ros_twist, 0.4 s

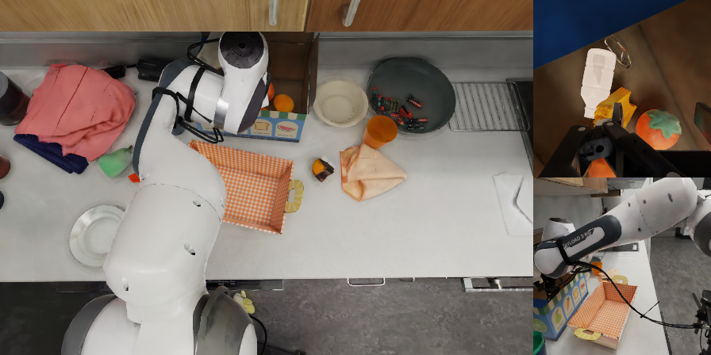R 874 186 96, 42 16 -89, 89 -29 36, 69. Camera 416 -4 795, 29 9 -95, 30 -96 1

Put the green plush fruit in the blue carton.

twist: {linear: {x: 0.026, y: 0.004, z: 0.128}, angular: {x: 0.23, y: -0.61, z: -0.18}}
gripper: {position: 0.069}
